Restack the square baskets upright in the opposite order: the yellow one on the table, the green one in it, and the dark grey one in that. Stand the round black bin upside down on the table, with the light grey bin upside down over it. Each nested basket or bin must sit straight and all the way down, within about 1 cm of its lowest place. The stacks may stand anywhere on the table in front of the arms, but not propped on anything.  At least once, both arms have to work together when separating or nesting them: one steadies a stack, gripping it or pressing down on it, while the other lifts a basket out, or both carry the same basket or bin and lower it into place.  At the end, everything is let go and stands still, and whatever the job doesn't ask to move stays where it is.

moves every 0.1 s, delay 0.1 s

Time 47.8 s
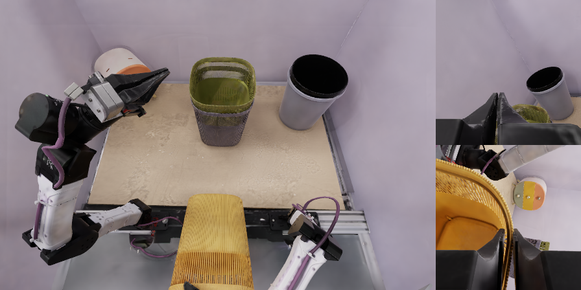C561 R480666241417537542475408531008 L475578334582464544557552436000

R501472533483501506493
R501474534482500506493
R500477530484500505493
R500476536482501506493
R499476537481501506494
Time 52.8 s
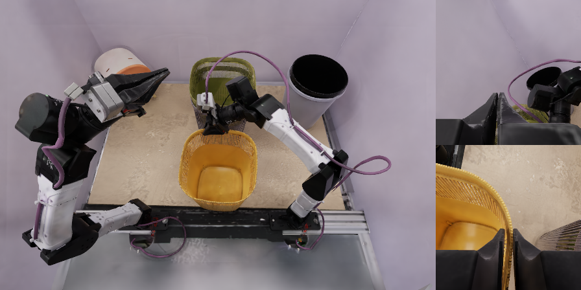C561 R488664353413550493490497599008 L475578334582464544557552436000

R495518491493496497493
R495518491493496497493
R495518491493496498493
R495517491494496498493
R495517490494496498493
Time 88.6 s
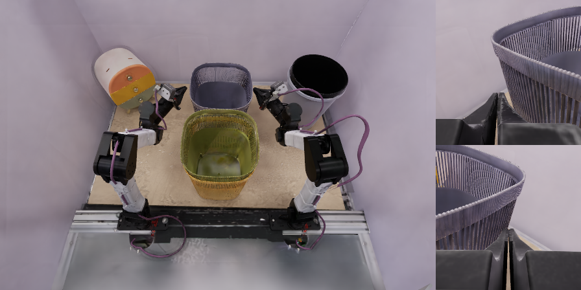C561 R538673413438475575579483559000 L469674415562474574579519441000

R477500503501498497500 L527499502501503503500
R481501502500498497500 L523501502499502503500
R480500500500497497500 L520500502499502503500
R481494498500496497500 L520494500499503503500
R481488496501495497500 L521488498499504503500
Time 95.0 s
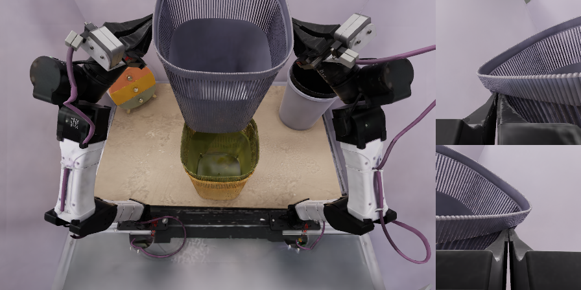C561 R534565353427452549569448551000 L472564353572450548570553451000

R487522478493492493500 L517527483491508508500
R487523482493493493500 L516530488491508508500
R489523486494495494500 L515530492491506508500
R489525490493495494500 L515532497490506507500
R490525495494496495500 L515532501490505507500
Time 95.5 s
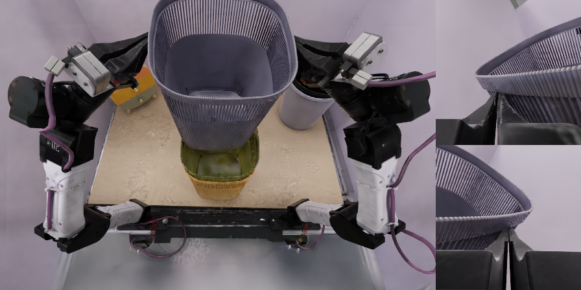C561 R533567342424455547565448555000 L471564340575452545566554448000

R490525498494497495500 L514532505490504506500
R491521500495497496500 L512530508491503506500
R491520502495497496500 L511528509492502505500
R491521505495498496500 L510527509493501505500
R491521505496498497500 L510526509493501504500
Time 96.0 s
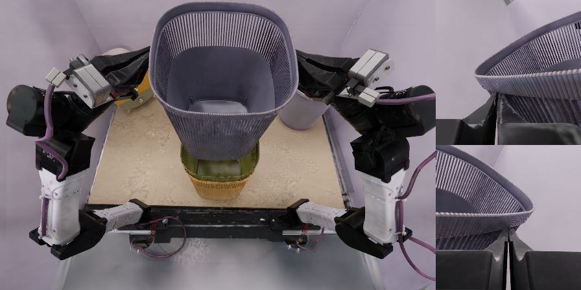C561 R534569337423457547564448557000 L472569338577455545564553444000

R492520504496498497500 L509523508494502504500
R492518505497498497500 L509522509494502504500
R492514506497498497500 L509518509495502503500
R492512507498498498500 L509517509495502503500
R492511507498498498500 L509515509496502503500
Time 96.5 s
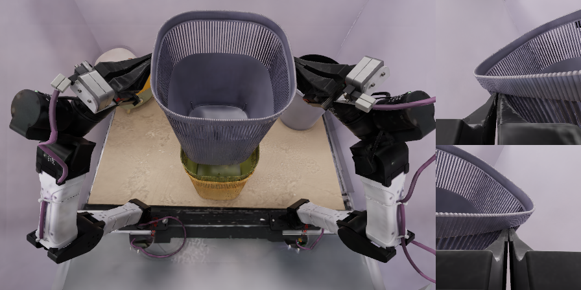C561 R534572336422459548563449558000 L472572337577457546563553443000

R492511507498498498500 L509514509496502503500
R492510507498498498500 L509514509496502503500
R492509507498498498500 L509514509496502503500
R492509507498498498500 L509514509496502503500
R492510507498498498500 L509514509496502503500
R492511507498498498500 L509515510496502503500
R492513507498498498500 L509517510496502503500
R493517508 L510521512496502503500
R493520509 L510525514497501502500
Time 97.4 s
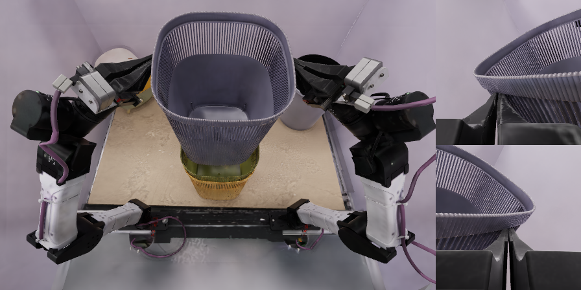C561 R534574336422459548563449558000 L472573337578458547563552443000

R494523510499498499500 L511527516497501502500
R495525510 L511528516
R495524505 L510525512
R494521500501496499500 L509523507500503501500
R492519493501494499500 L508521499500503501500
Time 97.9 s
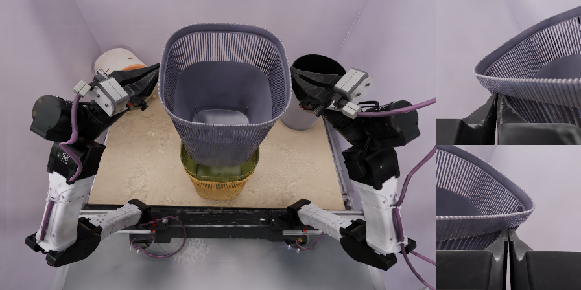C561 R535581339424460552565450557000 L473582341577460549563551442000

R491518489501494499500 L507519493501504501500
R491520488501494499500 L507521491500504502500
R491524489500494499500 L507524491500504502500
R492535498498496498500 L508535499498503502500
R493544505495498498500 L508545505495502501500
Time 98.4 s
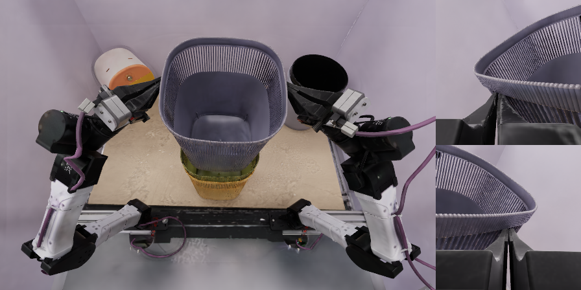C561 R535588333422460548562450560000 L473588337578460548562551441000

R492550510492499499500 L508551508492502501500
R492552511490499500500 L507551509490502500500
R492545510489498501500 L507543507490503499500
R492545510488498501500 L507543506489504499500
R492546509487497502500 L507545506487504499500
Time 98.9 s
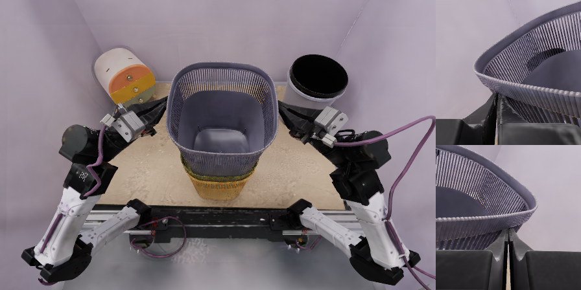C561 R535605336423467554563455563000 L473606340577467554563545437000

R491549509486497502500 L506547506486504499500
R491551508485497502500 L506550507485504498500
R491550508485496502500 L506550506485504498500
R492549506486496502500 L507549505485505498500
R492548505486496503500 L507548504486505498500
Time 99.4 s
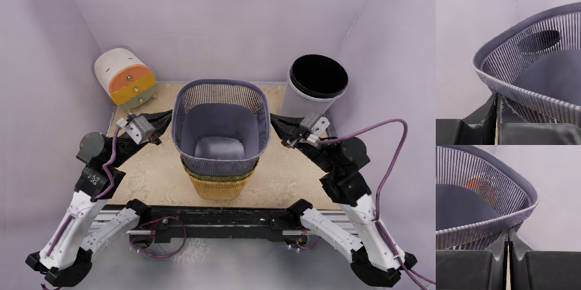C561 R534624340424477560564467569000 L473625343576477561565534432000

R492548505486496503500 L507547503486505497500
R493540504488496503500 L507541501488506497500
R494537502490496504500 L507537499490506497500
R494535501491496504500 L506533497492506496500
R495531498493496504500 L506528494494506496500
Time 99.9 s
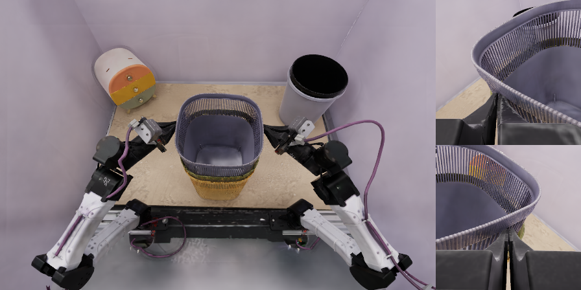C561 R534641342424487564565478573000 L472643346575488565566521428000

R496526498494496504500 L505522493496506496500
R500518498496498505500 L501513495498504496500
R503513499498499505500 L498509497500503496500
R511506502500502505500 L490504502501499496500
R518506507500506504500 L482505508501495496500
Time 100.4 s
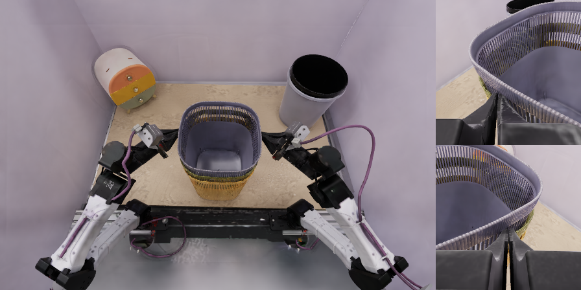C561 R534648341424489564565485575000 L472649345576489564564516425000

R527502517499512503500 L476507517500492497500
R532500525497515503500 L473511523499491497500
R533496532494518503514 L478516527496495497514
R532489537491519503505 L483521529495500497505
R523487529492515503505 L490520524494502498500
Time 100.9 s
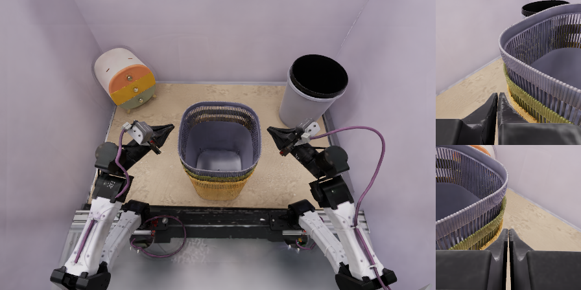C561 R544646349436489576577489563010 L464650352570487570571514431009

R524486531491516503500 L493522523494505498500
R529490533489519503506 L495520521495506498506
R530491532489520503506 L495517519497505498506
R533492535488522503508 L492522523495505498507
R536495536487523503505 L492522524495506498505
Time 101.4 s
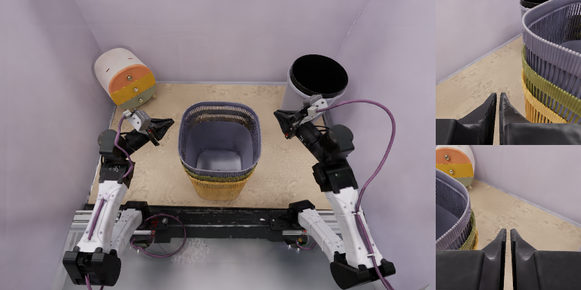C561 R549639359446495584584497554005 L463657361576491565566507425003

R536496531489522502500 L491519521496504498505
R540496533489523502500 L491520521495504498500
R542499532488524502505 L491520521495505498500
R539499528489522502505 L491515518497504498500
R542496528490523502508 L490517522496504498506
